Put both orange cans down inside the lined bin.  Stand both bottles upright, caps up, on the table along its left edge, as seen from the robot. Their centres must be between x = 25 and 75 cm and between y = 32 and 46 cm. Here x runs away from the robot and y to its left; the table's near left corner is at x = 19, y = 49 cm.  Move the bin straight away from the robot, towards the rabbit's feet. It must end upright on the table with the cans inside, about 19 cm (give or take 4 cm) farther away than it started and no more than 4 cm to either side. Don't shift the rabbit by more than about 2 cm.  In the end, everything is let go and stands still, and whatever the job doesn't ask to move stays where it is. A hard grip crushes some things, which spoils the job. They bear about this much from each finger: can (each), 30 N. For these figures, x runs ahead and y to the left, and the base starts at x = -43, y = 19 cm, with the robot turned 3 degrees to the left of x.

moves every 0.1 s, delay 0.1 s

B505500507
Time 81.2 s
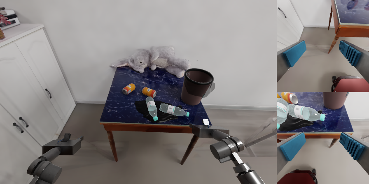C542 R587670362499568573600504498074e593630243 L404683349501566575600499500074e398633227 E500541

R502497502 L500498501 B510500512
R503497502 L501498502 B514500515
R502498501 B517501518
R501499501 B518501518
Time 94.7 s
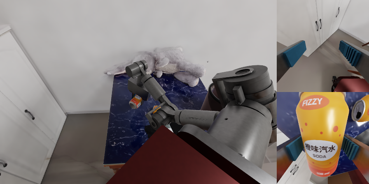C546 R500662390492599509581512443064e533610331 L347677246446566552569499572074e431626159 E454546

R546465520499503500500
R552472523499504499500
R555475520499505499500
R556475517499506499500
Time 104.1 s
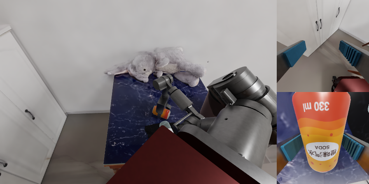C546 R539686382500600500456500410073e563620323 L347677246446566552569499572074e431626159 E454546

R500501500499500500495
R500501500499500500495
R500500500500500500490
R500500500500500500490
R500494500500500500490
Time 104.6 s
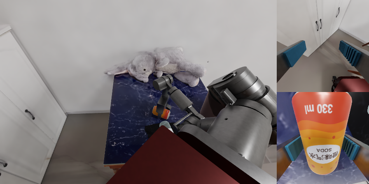C546 R540686381500600500456500410065e563620323 L347677246446566552569499572074e431626159 E454546

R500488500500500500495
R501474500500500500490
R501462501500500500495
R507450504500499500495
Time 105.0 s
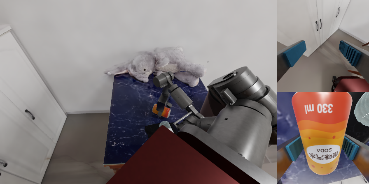C546 R539678380500600499457499410064e563619325 L347677246446566552569499572074e431626159 E454546

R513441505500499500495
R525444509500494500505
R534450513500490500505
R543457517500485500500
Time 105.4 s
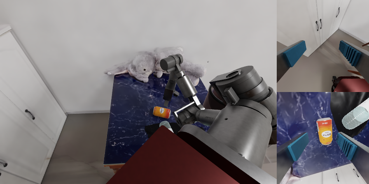C546 R548655383500600499464499407059e565614334 L347677246446566552569499572074e431626159 E454546

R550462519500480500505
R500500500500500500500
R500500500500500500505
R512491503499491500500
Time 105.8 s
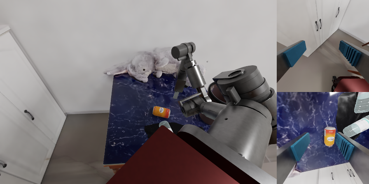C546 R557645388500600499477499403053e571608341 L347677246446566552569499572074e431626159 E454546

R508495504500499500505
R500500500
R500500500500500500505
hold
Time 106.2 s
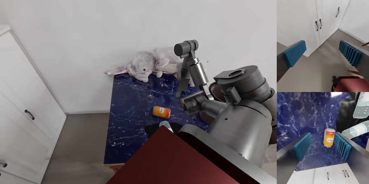C546 R560643389500600499481499402048e573607343 L347677247447566552569499572074e431626159 E454546

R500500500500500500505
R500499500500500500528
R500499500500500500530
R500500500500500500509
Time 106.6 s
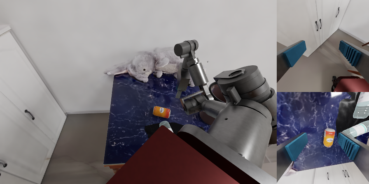C546 R560643389500600499481499402069e573607343 L347677247447566552569499572074e431626159 E454546

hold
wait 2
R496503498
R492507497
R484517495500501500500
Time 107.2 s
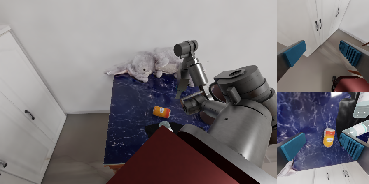C546 R559644389500600499481499402073e572608342 L347677247447566552569499572074e431626159 E454546

R477524492500503500500
R470534489500504500500
R467542488501504500500
R473539489500503500500
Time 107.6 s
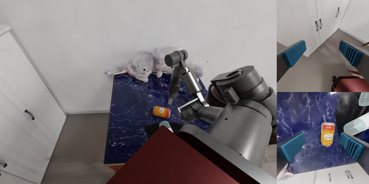C546 R548656385500600500476500403073e568613336 L347677247447566552569499572074e431626159 E454546

R479533492
R486522495
R492514497500501500500
R497506499
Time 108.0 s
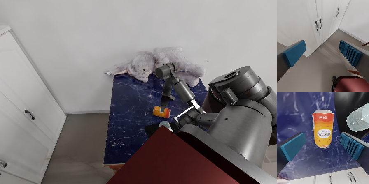C546 R540668382500600500474500403073e564617330 L347677247447566552569499572074e431626159 E454546

hold
hold
hold
R500506499
R500511499
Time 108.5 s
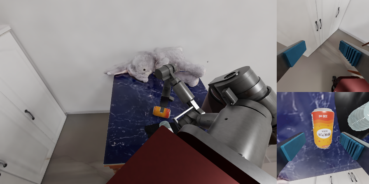C546 R540669382500600500474500404073e564617329 L347677247447566552569499572074e431626159 E454546

R500522499
R500531499
R500528499
R500524499
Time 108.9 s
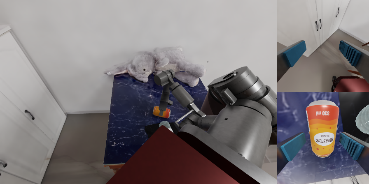C546 R540679382500600500473500404073e565619326 L347677247447566552569499572074e431626159 E454546

R500517499
R500511500
R500505500
hold
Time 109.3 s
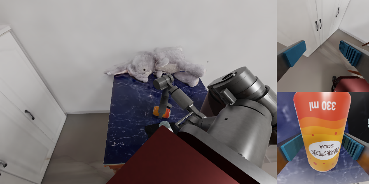C546 R540686382500600500473500404073e565620324 L347677247447566552569499572074e431626159 E454546

hold
hold
R500500500500500500495
R500501500500500500495
R500501500500500500490
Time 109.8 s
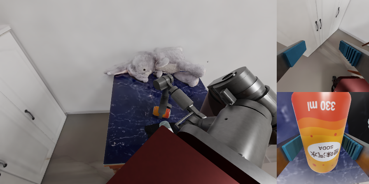C546 R540686382500600500473500404070e565620324 L347677247447566552569499572074e431626159 E454546

R500500500500500500490
R500493500500500500490
R500487500500500500495
R501474501500500500495
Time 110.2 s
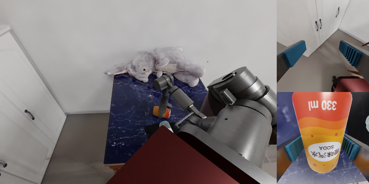C546 R540685381500600500474500404064e565620324 L347677247447566552569499572074e431626159 E454546

R501462501500500500495
R507450503501500500505
R513442505
R524445509500495500500
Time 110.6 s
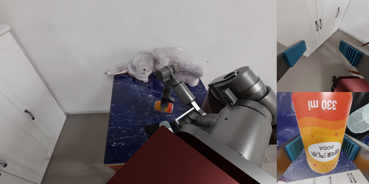C546 R542667381500600499474499403064e565617329 L347677247447566552569499572074e431626159 E454546

R533449513500491500500
R543456517500487500500
R549462518500483500500
R548459517501483500500
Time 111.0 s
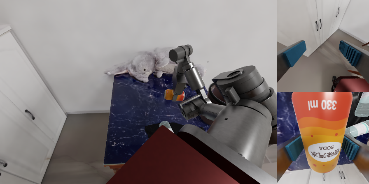C546 R554648386500600499489499401064e571610340 L347677247447566552569499572074e431626159 E454546

R545454517501482500500
R541453514500482500500
R537453511500483500500
R543462503501483500500
